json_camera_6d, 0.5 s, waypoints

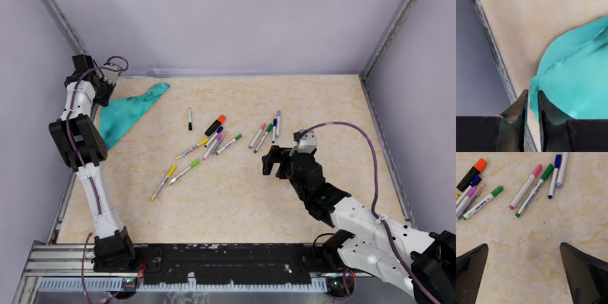R 157 18 833, -21 -59 78, 96 2 28, 87. L -491 -202 1060, -10 -9 99, 89 43 13, 9. Camera 856, -3 -49 -87
{"right": {"position": [0.157, 0.018, 0.833], "rotation": [0.182, -0.804, -0.566, 0.960, 0.021, 0.279], "gripper": 0.087}, "left": {"position": [-0.491, -0.202, 1.060], "rotation": [0.437, -0.899, -0.036, 0.893, 0.429, 0.134], "gripper": 0.009}}

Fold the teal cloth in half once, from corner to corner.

{"right": {"position": [0.157, 0.018, 0.833], "rotation": [0.182, -0.804, -0.566, 0.960, 0.022, 0.279], "gripper": 0.087}, "left": {"position": [-0.482, -0.205, 1.033], "rotation": [0.429, -0.903, -0.034, 0.897, 0.422, 0.130], "gripper": 0.045}}
